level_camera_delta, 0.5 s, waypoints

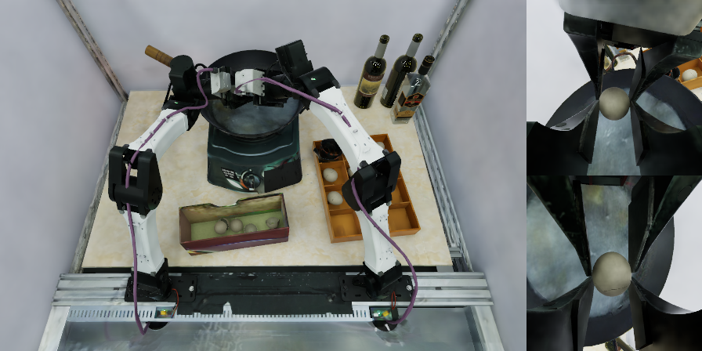R -24 687 649, -66 59 47, 2 -60 80, 40. L -50 670 638, 100 -2 5, 5 47 -88, 38. Camera 959, -3 88 48, 100 4 0

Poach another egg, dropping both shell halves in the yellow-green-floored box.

R523501495497503501489 L476480481500499500489
